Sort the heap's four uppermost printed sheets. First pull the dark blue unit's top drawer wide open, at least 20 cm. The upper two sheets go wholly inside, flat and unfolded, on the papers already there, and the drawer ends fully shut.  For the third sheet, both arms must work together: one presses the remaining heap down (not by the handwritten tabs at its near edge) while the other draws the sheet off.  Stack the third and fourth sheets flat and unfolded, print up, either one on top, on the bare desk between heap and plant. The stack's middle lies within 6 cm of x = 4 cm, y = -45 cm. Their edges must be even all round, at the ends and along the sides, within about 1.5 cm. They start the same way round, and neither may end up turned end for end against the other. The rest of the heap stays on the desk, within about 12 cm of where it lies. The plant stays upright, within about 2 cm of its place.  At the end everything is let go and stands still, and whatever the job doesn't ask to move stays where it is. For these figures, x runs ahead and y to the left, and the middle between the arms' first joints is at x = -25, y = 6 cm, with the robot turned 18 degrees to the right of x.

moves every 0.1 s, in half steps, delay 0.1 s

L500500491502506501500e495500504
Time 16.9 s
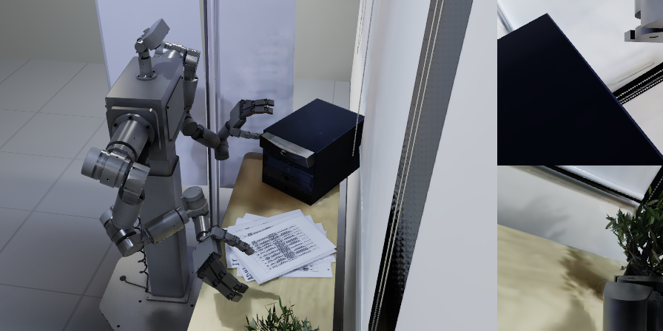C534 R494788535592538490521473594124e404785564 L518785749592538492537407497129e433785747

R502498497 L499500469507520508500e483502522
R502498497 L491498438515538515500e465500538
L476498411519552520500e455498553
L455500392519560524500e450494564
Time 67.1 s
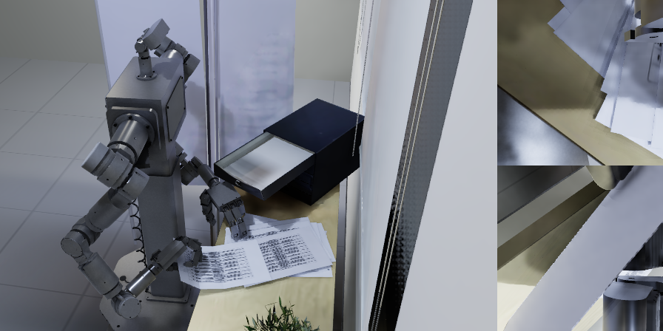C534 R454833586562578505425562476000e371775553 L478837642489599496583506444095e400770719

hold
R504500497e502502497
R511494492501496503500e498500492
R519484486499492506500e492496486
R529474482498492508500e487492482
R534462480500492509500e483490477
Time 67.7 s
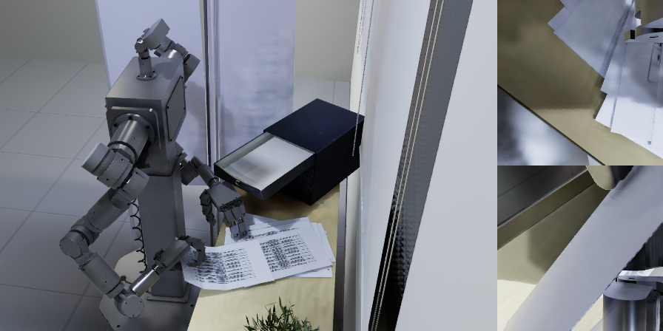C534 R458830584559581507423558474000e370774551 L478837642489599496583506444095e400770719

R538448482501492510500e482490474
R538434485501492510500e482488471
R534424489502492508500e483486472
R531418494505494507500e485488473
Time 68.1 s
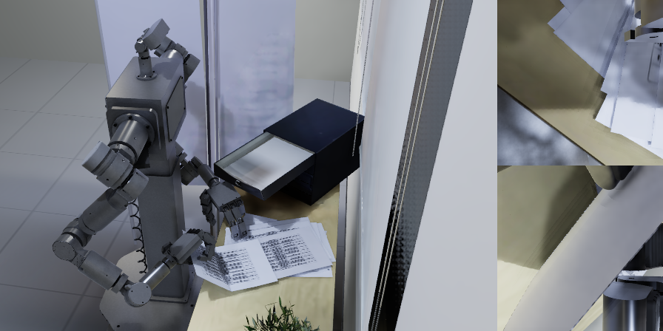C534 R466816581551585513420553471000e366771546 L478837642489599496583506444095e400770719

R525416500508496507500e487488474
R518424505509496505500e489490478
R510440506505496503500e493492484
R505464503e496496491
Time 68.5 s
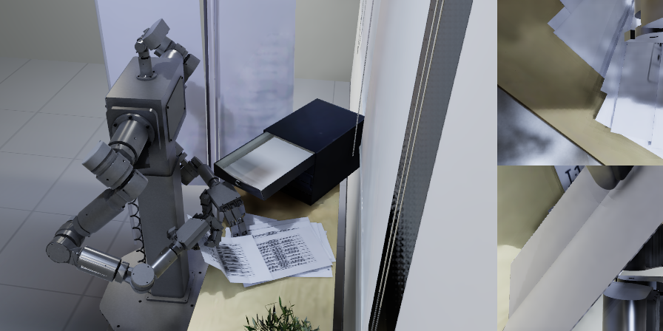C534 R470801582547586520419551471000e364769542 L478837642489599496583506444095e400770719

R502486501e497498496
hold
hold
hold
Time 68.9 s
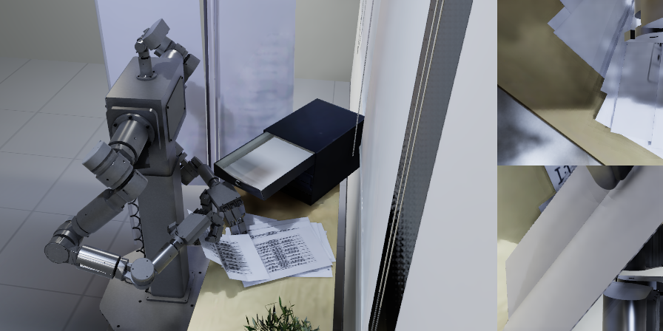C534 R470799582547586520419551471000e365769541 L478837642489599496583506444095e400770719

hold
R505498498502498501500e506504497
R522490498503496499500e522512489
R544478499502494497500e540522481
R564466497503492495500e560530471
R580452492503490495500e579532462
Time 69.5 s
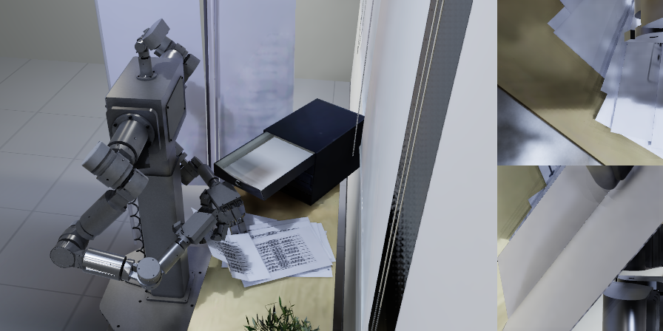C534 R477795582547585524421553468000e372773537 L478837642489599496583506444095e400770719

R591434489501488494500e596530455
R599418487499486493500e611524450
R603402484499486493500e623514445
R602386481498490492500e628500443
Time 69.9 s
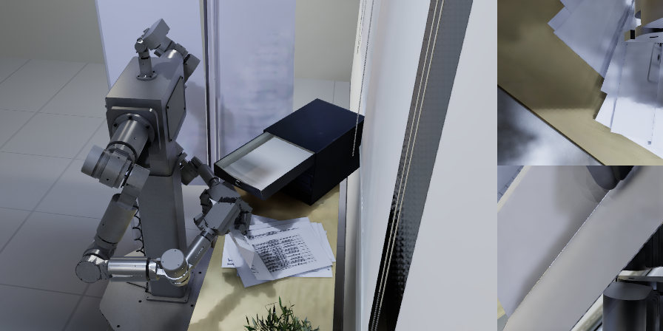C534 R497779579547583530426555461000e394777527 L478837642489599496583506444095e400770719

R597372479496492491500e628484443
R589360476496492491500e628470443
R578352475496494491500e622456447
R564348476496496491500e609444449
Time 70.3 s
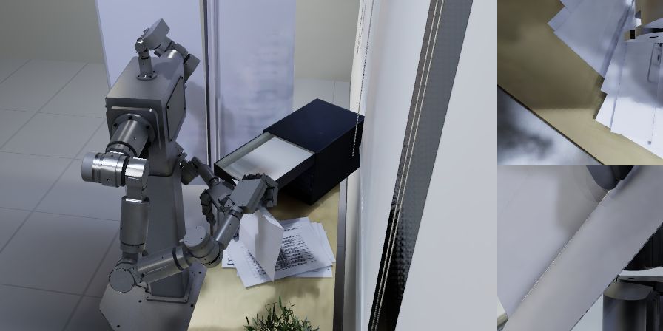C534 R515751575548582532431558456000e419772516 L478837642489599496583506444095e400770719

R548352476498498492500e593438453
R534360480498500492500e577436461
R521374482498500492500e562440466
R513394484499500493500e547446474
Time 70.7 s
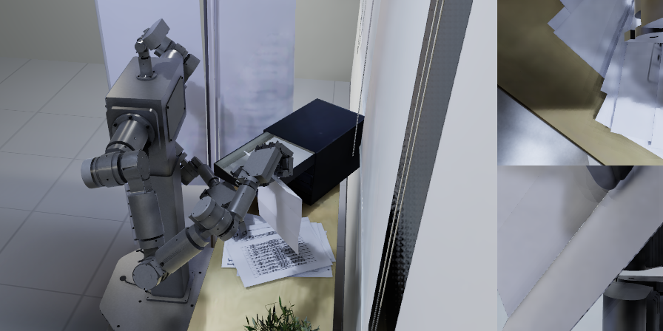C534 R523722571552580532435560454000e436761508 L478837642489599496583506444095e400770719

R506422490e531460481
R503454495e518476489
R501482498e505492496
hold
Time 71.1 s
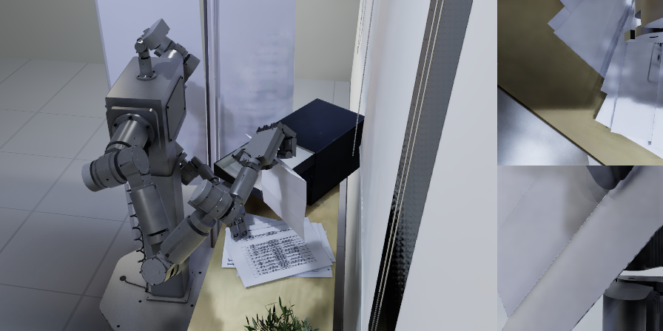C534 R523711570553579532436561454000e441754504 L478837642489599496583506444095e400770719

hold
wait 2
R505500503503500499500e503504506
R521496516508498502500e518504517
R540490536514494508500e539498529
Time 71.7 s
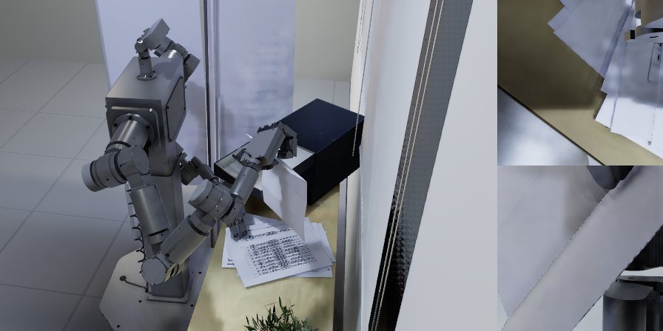C534 R525711571552579533435562455000e444754506 L478837642489599496583506444095e400770719

R553486562518490512500e559492542
R562482590521486516500e573486557
R564478623519482520500e585474573
R556474658513478521500e592460586
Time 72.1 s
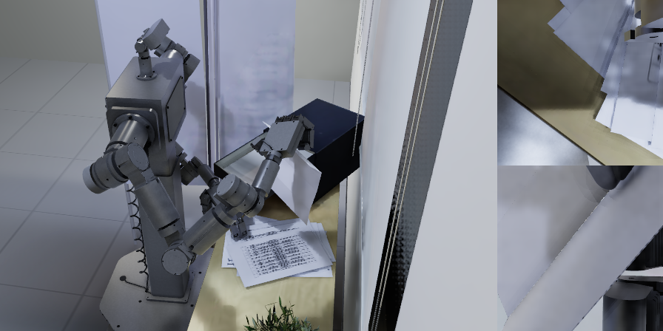C534 R538708589538579548432560457000e457750518 L478837642489599496583506444095e400770719

R544474687505476519500e591442595
R522474711497476514500e587426603
R498478726487476511500e575412611
R475484724478476506500e562400615
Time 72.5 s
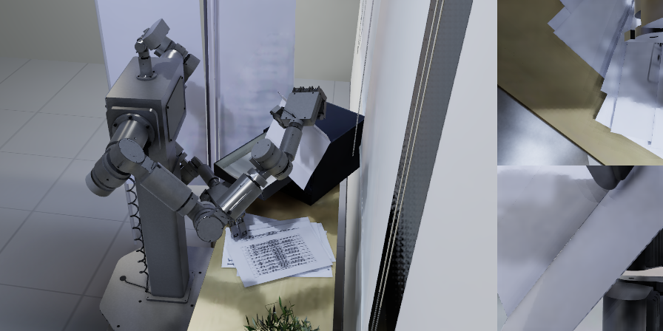C534 R544704631519583552433550445000e474736538 L478837642489599496583506444095e400770719

R457492712472480501500e544394614
R445500692469484494500e525396608
R446506662470490488500e509404599
R450508630471494486500e497416588
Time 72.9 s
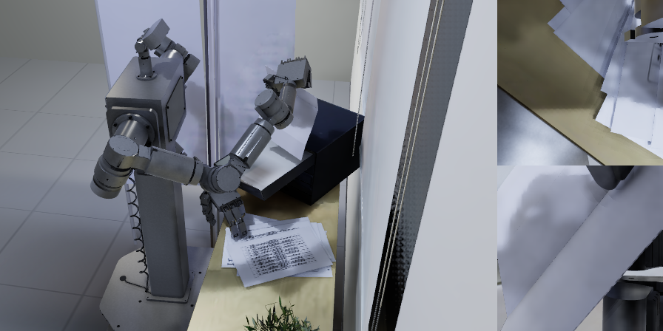C534 R534705671517592535442538428000e481716560 L478837642489599496583506444095e400770719

R459510598474496485500e490430572
R471506568481498485500e489448553
R483504539489500491500e492470530
R494500515e496488511
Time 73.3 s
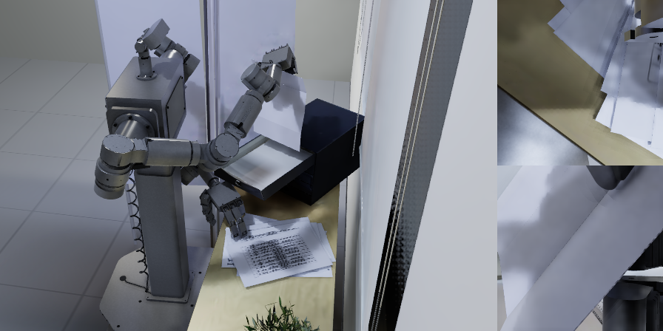C534 R527706688524595522446532422000e480705572 L478837642489599496583506444095e400770719

hold
hold
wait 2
R500512500
R500524500497502501500
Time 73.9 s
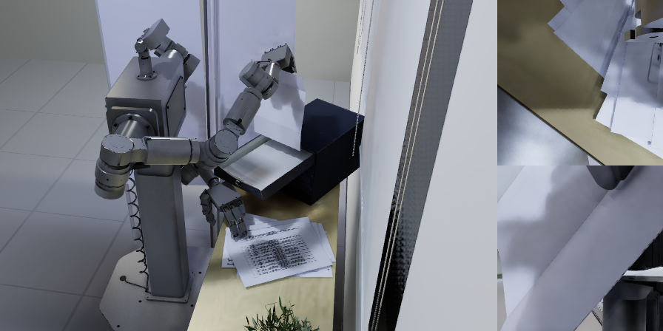C534 R527706688524595521446532422000e480704573 L478837642489599496583506444095e400770719

R500528500
R504528497496504500500
R503528499
R503528499497504498500e502518497
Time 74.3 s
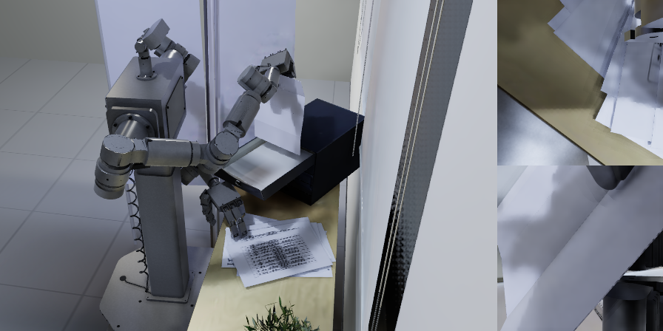C534 R527713688525595518444529422000e480706572 L478837642489599496583506444095e400770719

R500528500
R503528499497500501500
R501528498
R500528500498500503500
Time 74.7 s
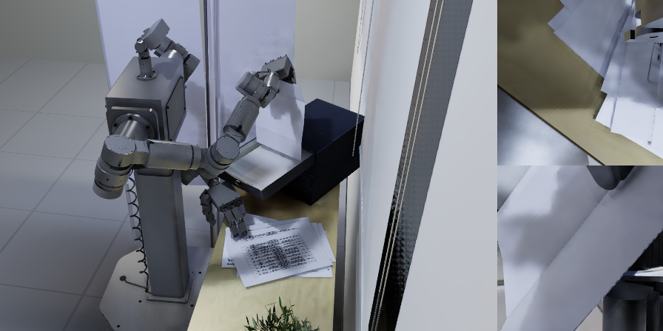C534 R528719687524596516443527423000e481709571 L478837642489599496583506444095e400770719

R500528500
R498526499496500503500
R494522494495500504500
R490516490495500504500e501516494
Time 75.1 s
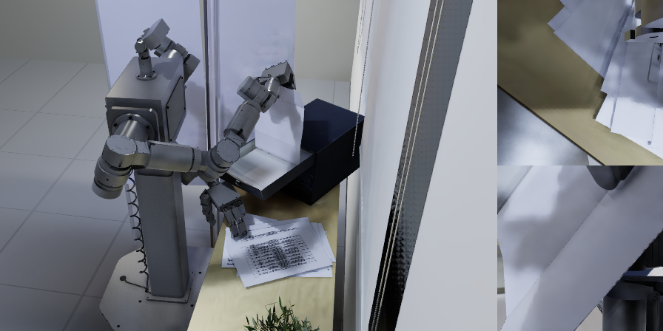C534 R527724687521597514443524422000e481711571 L478837642489599496583506444095e400770719

R488512484494500503500e502514488
R487510482491500504500
R487510479493500505500
R485508478493500505500
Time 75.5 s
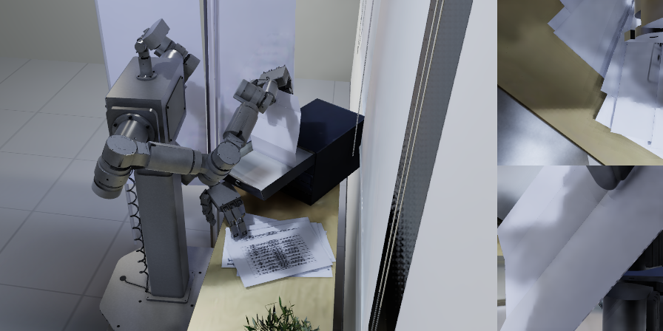C534 R524726684517598509442518420000e481712568 L478837642489599496583506444095e400770719

R485510478493500505500e503514483
R486510481494500503500e502526488
R487512482
R486512481496500503500
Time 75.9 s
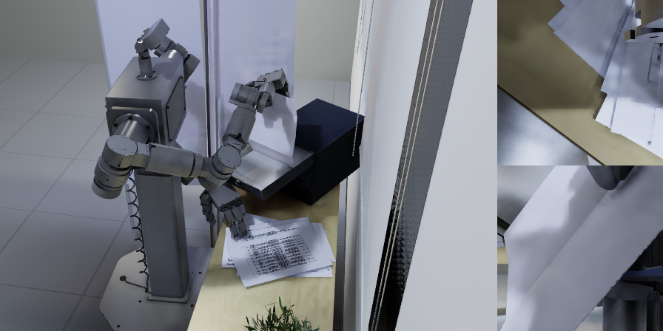C534 R520728680514599505442513420000e482713564 L478837642489599496583506444095e400770719

R487514479
R486512481496500503500e499534490
R486514481e496546495
R488518480
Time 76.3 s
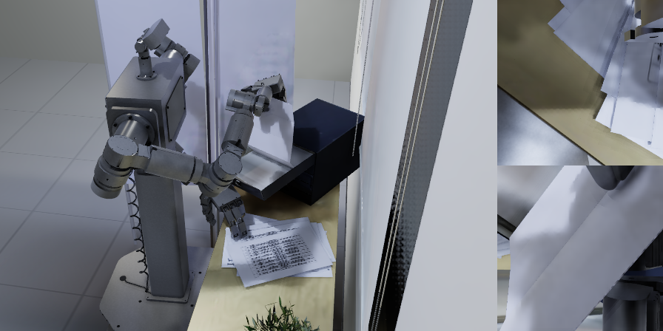C534 R518731675512599502441509420000e482716560 L478837642489599496583506444095e400770719

R487514482497500501500
R485514482
R485516482e491552500
R487518482e487566507
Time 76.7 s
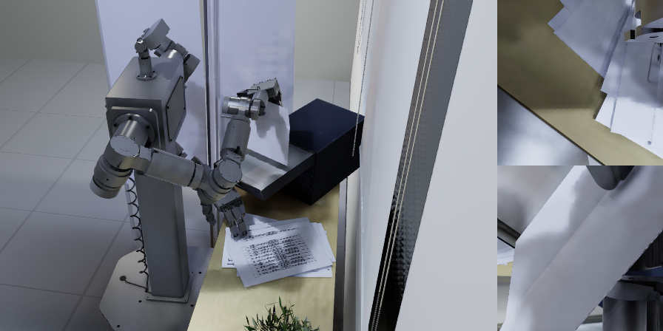C534 R514734671512599501441508420000e482722557 L478837642489599496583506444095e400770719

R489520482
R485516485
R484514484501500498500e484552500
R487518482502500497500e478564506
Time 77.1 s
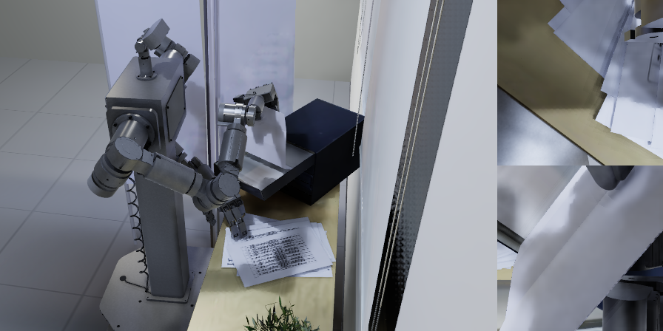C534 R511738667512599501441508420000e479732556 L478837642489599496583506444095e400770719

R486520483504500497500
R485518485
R488518484504500497500e475554504
R486520483505500496500e466564511
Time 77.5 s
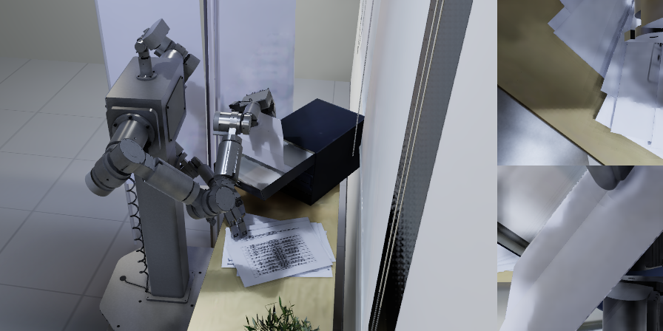C534 R508741664515599503442511420000e475742556 L478837642489599496583506444095e400770719

R485520485505502498500
R485520485504500497500
R486520483504500497500e466550508
R488522484504500497500e460556519
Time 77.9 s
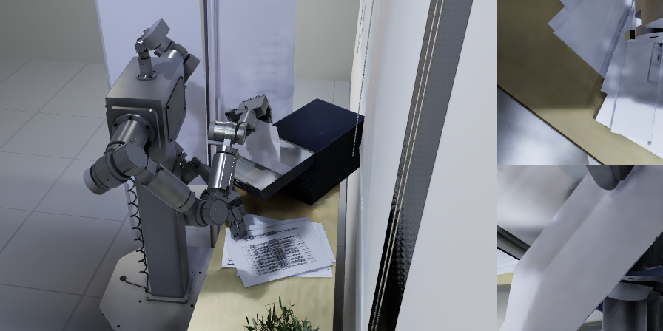C534 R505746660517598506442515420000e469752556 L478837642489599496583506444095e400770719

R486520488504500497500
R484520487504500497500
R487522486504500497500e461542508
R490524485504500497500e457542515
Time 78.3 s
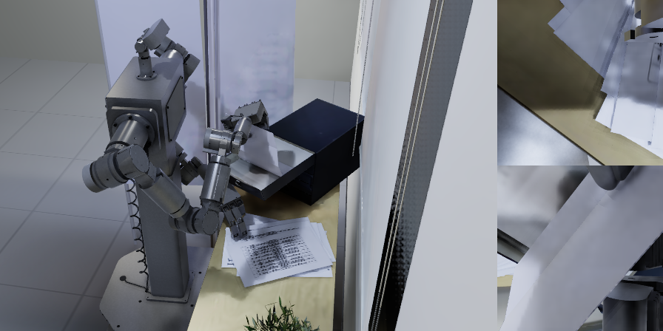C534 R503750658520598509442519421000e462761557 L478837642489599496583506444095e400770719

R486522488
R486520488504500497500
R489522487
R489524487504500497500e464530498
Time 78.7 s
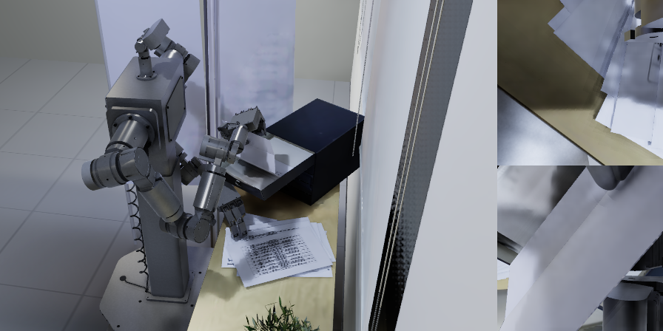C534 R500753655521597513443523421000e455768557 L478837642489599496583506444095e400770719

R491524488e460530503
R490526490504500500500
R490524490505500498500
R488524489
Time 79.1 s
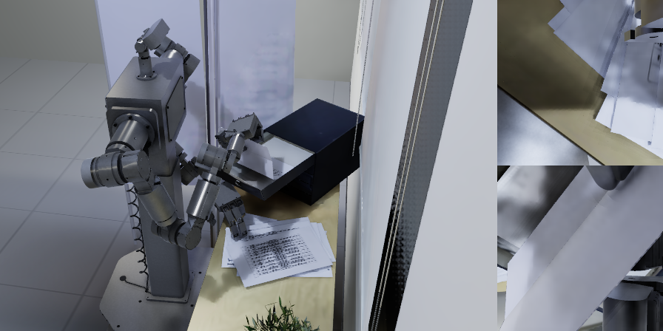C534 R498758653524596515443527422000e449773556 L478837642489599496583506444095e400770719

R491524491503500499500
R493526492502500497500e465520501
R494528494504500497500e465520506
R495526497
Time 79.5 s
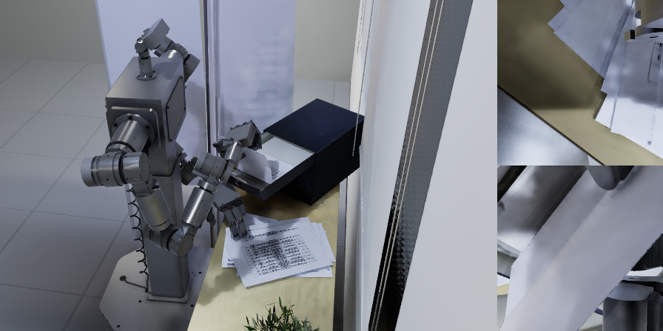C534 R497764651526595516444529422000e443776553 L478837642489599496583506444095e400770719

R497526498
R497528501501500498500
R499528502
R500528500503500499500
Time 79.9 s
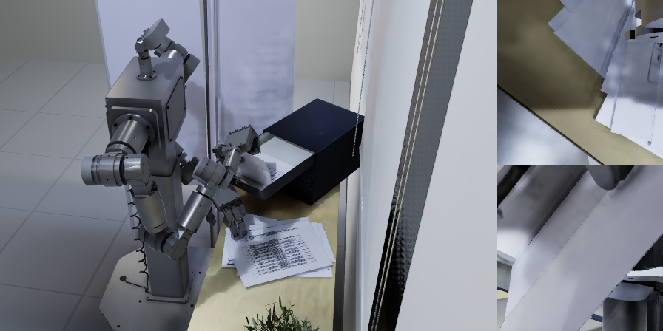C534 R497767652528594519444532423000e439778553 L478837642489599496583506444095e400770719

R503526504e481508505
R505524507e486506513
R509516512
R510512515
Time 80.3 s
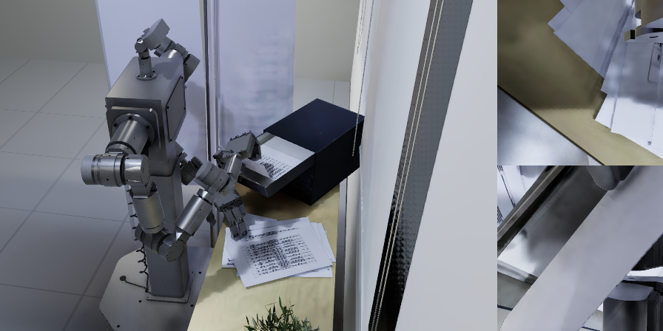C534 R498774652527595518444531423000e437779554 L478837642489599496583506444095e400770719

R514508519
R516506520
R518504521
R517504519
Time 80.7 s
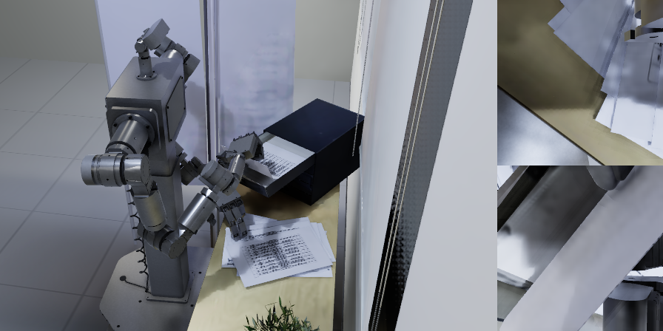C534 R501776656527595518444531423000e439778556 L478837642489599496583506444095e400770719

R510502510
R509502512
R512502516
R511500513
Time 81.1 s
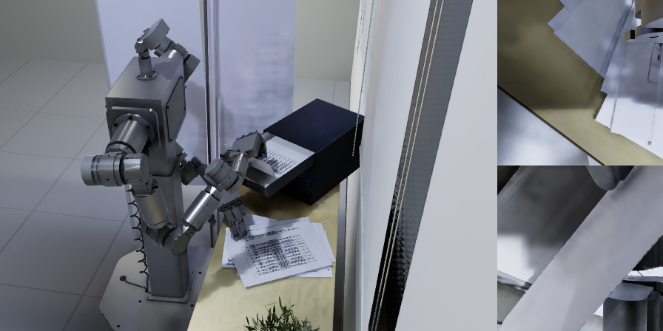C534 R504777659527595518444531423000e441777558 L478837642489599496583506444095e400770719

R510500510
R509500512
R509500512
R509500509
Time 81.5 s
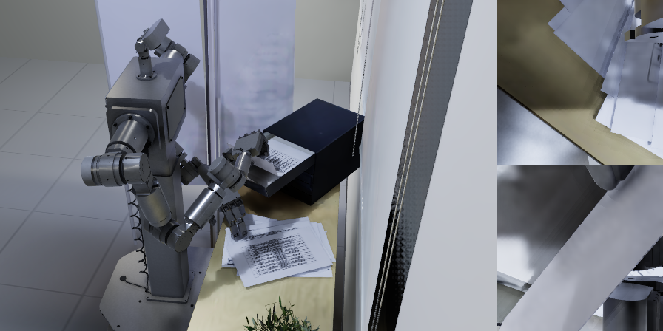C534 R506777661527595518444531423000e443776560 L478837642489599496583506444095e400770719

R507500508
R507500508
R507500508
R506500506
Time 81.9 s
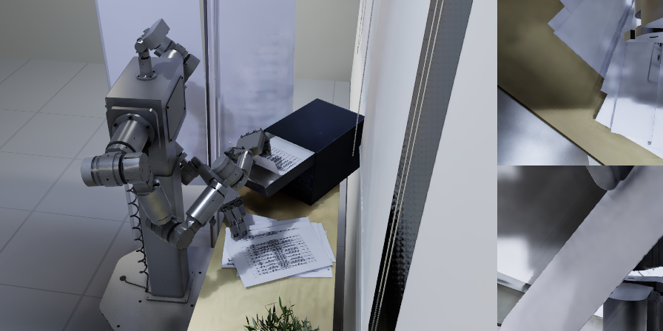C534 R507777663527595518444531423000e445775561 L478837642489599496583506444095e400770719

R506500506
R506500506
R504500505
R503500504
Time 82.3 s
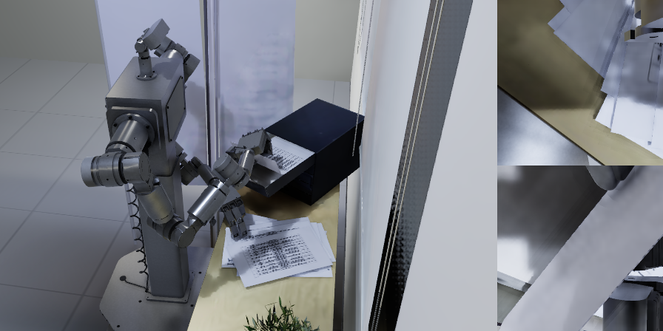C534 R508777664527595518444531423000e445774562 L478837642489599496583506444095e400770719

R503500504
R503500504
R503500504
R503500504
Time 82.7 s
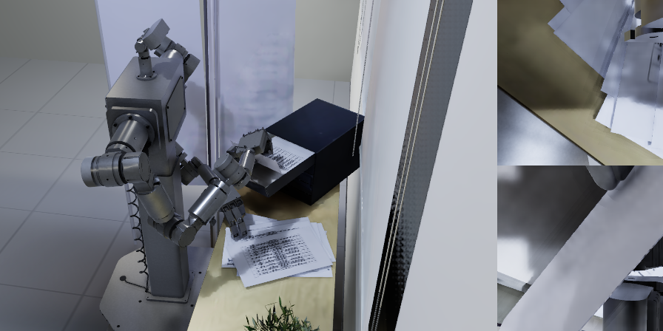C534 R509777665527595518444531423000e446774563 L478837642489599496583506444095e400770719

R504500505
R504500505
R503500504
R503500504
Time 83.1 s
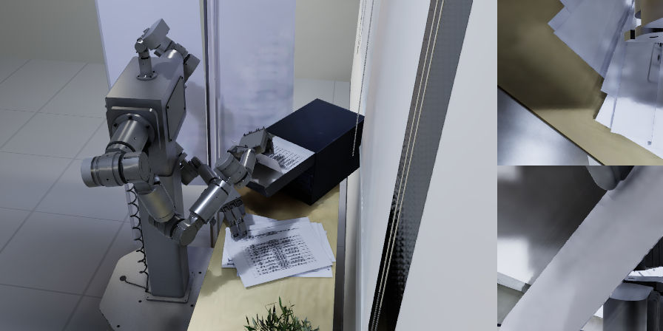C534 R509777666527595518444531423000e447773563 L478837642489599496583506444095e400770719

R503500504
R503500504
R503500504
hold
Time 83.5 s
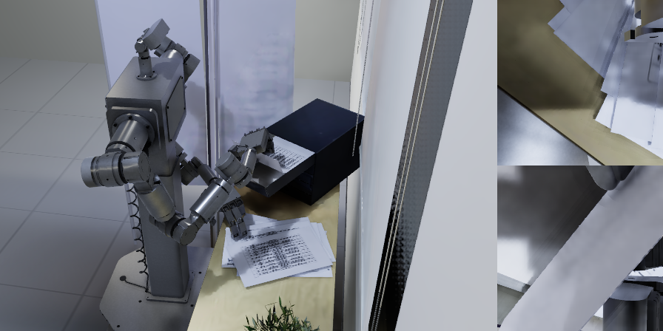C534 R510777666527595518444531423000e447773564 L478837642489599496583506444095e400770719

hold
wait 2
R504500505501500498500
R510500510
R511500513
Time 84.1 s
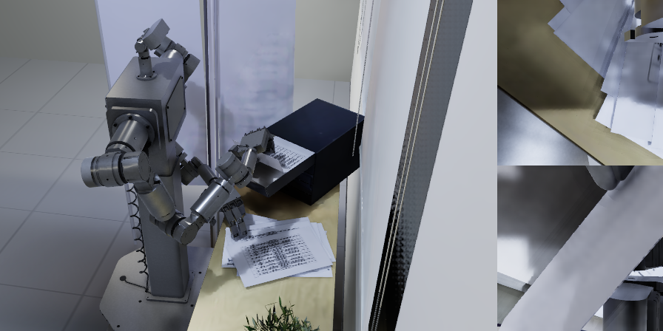C534 R511777667528594519444531423000e447772565 L478837642489599496583506444095e400770719

R511500513503500499500
R511500513
R509500512
R511500513
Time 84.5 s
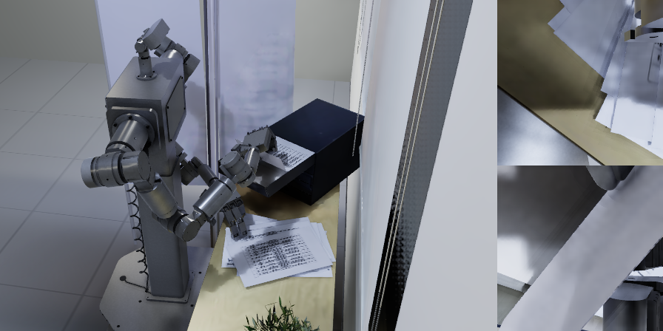C534 R513777670528594520444533424000e449771567 L478837642489599496583506444095e400770719

R511500513
R506494510500500500522
R503486506501500498522
R503484504500500500533
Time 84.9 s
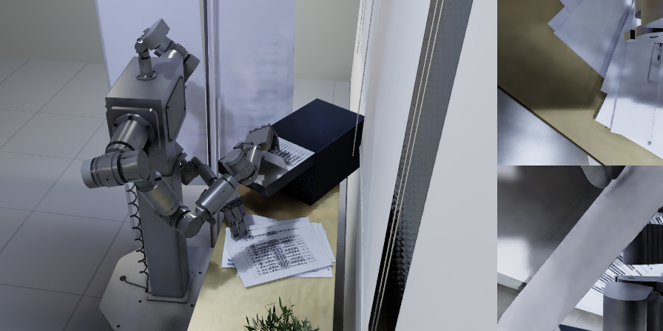C534 R515776672528594520444533424019e451769569 L478837642489599496583506444095e400770719

R503482502499500502520
R503478502496500503525
R503476504493500505518
R503478499493504508520
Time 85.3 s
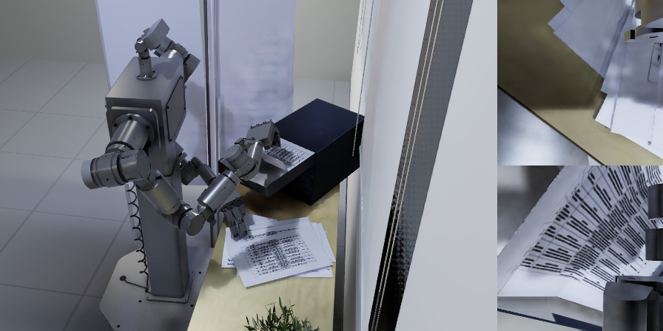C534 R516772672525595518443529423054e453767570 L478837642489599496583506444095e400770719

R502480497493506512513
R501484494491508516514
R501484489491510520509
R501488487491514525510
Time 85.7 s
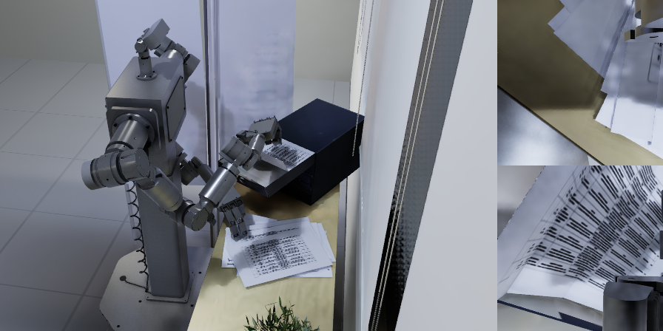C534 R515769671512599511436517425073e455765572 L478837642489599496583506444095e400770719

R498490487490516526507
R499490486490516526509
R501490487490514526507e510482519
R501490487490514526508e511480522
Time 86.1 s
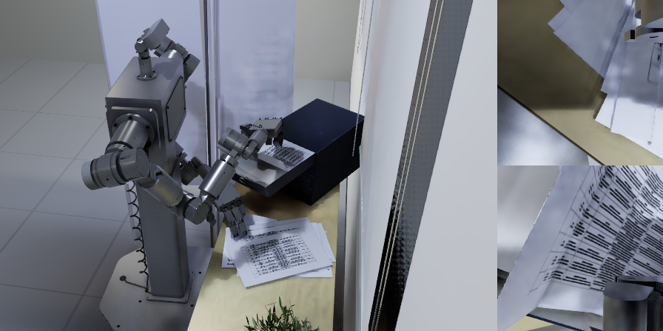C534 R514766669492600504426497432083e456762577 L478837642489599496583506444095e400770719

R499490486492516527506
R499490486492516527509
R499490486489516528507
R499494493494508515500e495482534
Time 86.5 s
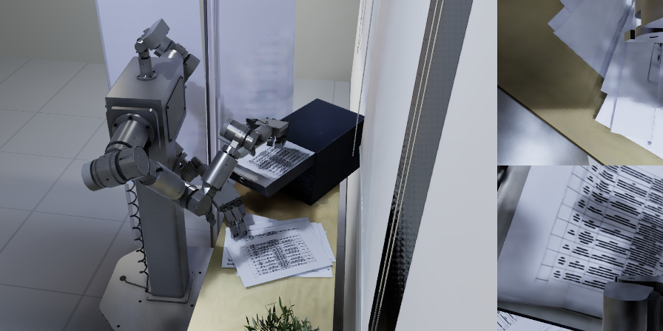C534 R514764665471596499422476443093e457758582 L478837642489599496583506444095e400770719

Re491496520
hold
hold
hold
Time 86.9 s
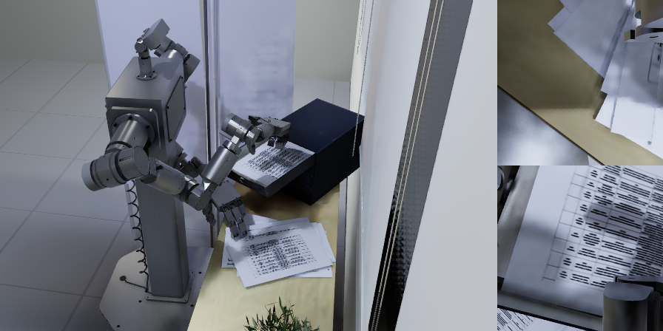C534 R514764665470596499422475443093e457756585 L478837642489599496583506444095e400770719

hold
hold
hold
hold
